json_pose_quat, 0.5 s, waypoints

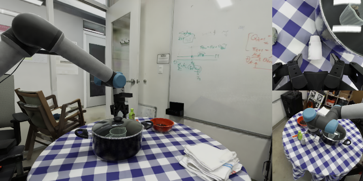R 672 194 87, -5 -31 -95, -94 -30 15, 61. Camera 348 -548 369, 50 86 -12, 87 -50 2
{"arm": {"position": [0.672, 0.194, 0.087], "rotation": [0.142, 0.804, -0.574, 0.071], "gripper": 0.061}}

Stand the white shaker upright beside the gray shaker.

{"arm": {"position": [0.671, 0.188, 0.056], "rotation": [0.142, 0.804, -0.573, 0.071], "gripper": 0.055}}
